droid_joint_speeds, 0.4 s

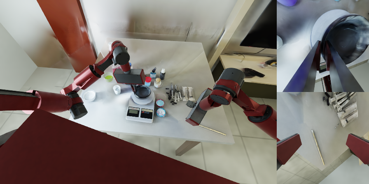R joints 166 -81 -155 -97 56 109 0, 482 -141 107, 34 0 -94, 90 -28 33, 92. L joints -120 -89 131 -99 -32 109 -56, 530 198 77, 1 -25 -97, 6 -97 25, 8. Torso joints 568. Base. Head 19 54. Camera 93 23 711, 55 19 -81, 33 -94 1

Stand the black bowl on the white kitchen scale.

[0.00, 0.00, 0.00, 0.00, 0.00, 0.00, 0.00, 0.00, 0.01, 0.00, 0.00, 0.01, 0.01, -0.02, 0.00, 1.00, 0.000, 0.000, 0.000, 0.000, 0.00, 0.00]
